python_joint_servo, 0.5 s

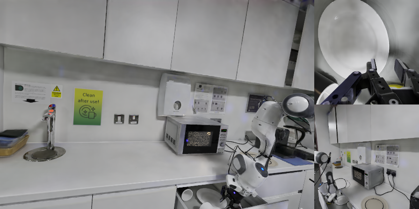R joints 2 18 16 -149 -141 163 64, 375 144 -142, 45 1 -89, -89 -3 -45, 36. Camera -113 967 491, 86 -51 -10, -50 -86 11
arm.servo_j([0.036, 0.319, 0.272, -2.600, -2.466, 2.846, 1.123])
arm.gripper.move(0.036)

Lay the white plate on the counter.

arm.servo_j([0.006, 0.281, 0.303, -2.608, -2.457, 2.841, 1.114])
